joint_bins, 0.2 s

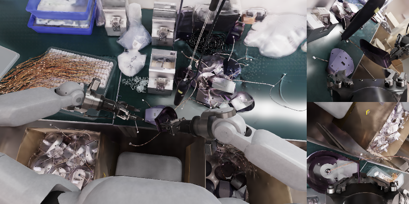R joints -109 -17 73 135 -50 37 -6, 298 -37 149, 12 70 -70, -57 62 53, 4. L joints 115 33 -55 -112 -113 17 43, 344 53 118, -6 -89 -45, -62 -32 72, 87. Camera 131 -29 890, 34 3 -94, 10 -99 0

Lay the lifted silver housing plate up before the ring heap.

126 141 120 132 84 112 158 0 135 112 128 125 117 130 133 255
